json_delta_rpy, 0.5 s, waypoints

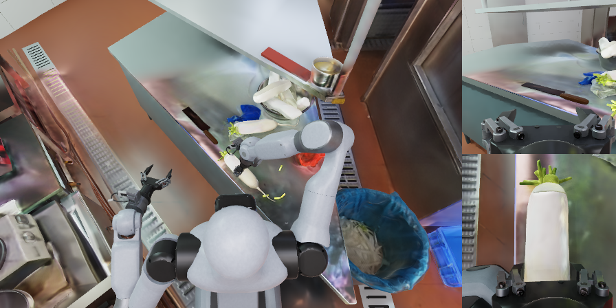R 450 -38 38, 15 12 -98, 63 -78 1, 64. L 413 320 183, 92 -26 -30, -28 -96 0, 90. Camera -135 -1 1221, 50 1 -86, -2 -100 -3

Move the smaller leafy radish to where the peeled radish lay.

{"right": {"position": {"x": -2.3, "y": 3.9, "z": -10.0}, "rotation": {"roll": 0.4, "pitch": 0.0, "yaw": 0.1}, "grip": 0.26}}
